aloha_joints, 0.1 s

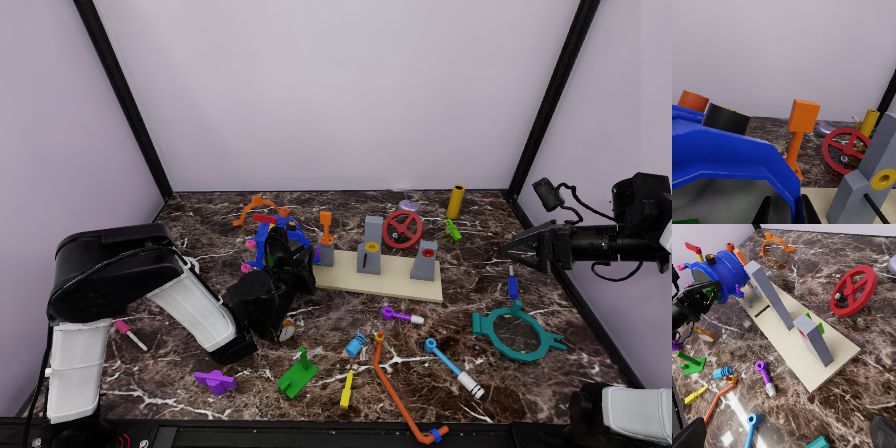R joints -13 66 53 -54 -59 -38, 263 -329 214, 45 76 -46, 68 -63 -38, 95. L joints -60 118 41 83 -40 -10, 327 60 135, 94 -33 5, -33 -91 24, 18. Camera -173 -25 634, 76 3 -65, 2 -100 -2
[-1.040, 2.068, 0.711, 1.440, -0.701, -0.174, 0.19, -0.230, 1.148, 0.928, -0.939, -1.038, -0.671, 1.00]

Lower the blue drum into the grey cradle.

[-1.005, 2.003, 0.678, 1.426, -0.453, -0.190, 0.00, -0.230, 1.148, 0.928, -0.939, -1.038, -0.671, 1.00]
